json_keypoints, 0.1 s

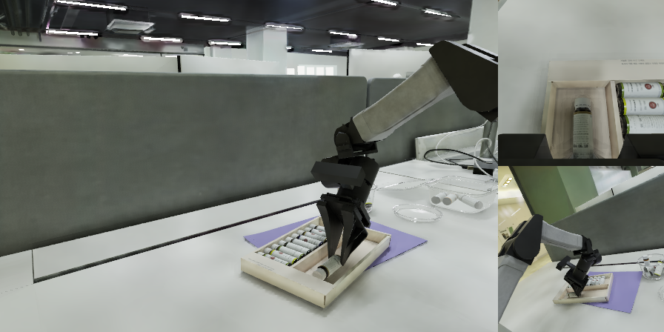R 429 72 23, -16 71 -69, 98 21 -1, 21. Camera 56 535 330, 80 -56 -21, -57 -82 -3
{"arm": {"points": [447.6, -12.2, 105.8, 408.7, 68.2, 23.1, 449.2, 76.7, 22.7]}}

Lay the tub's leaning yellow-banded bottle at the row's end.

{"arm": {"points": [448.0, -12.0, 109.3, 409.4, 67.9, 26.2, 447.5, 76.0, 25.4]}}
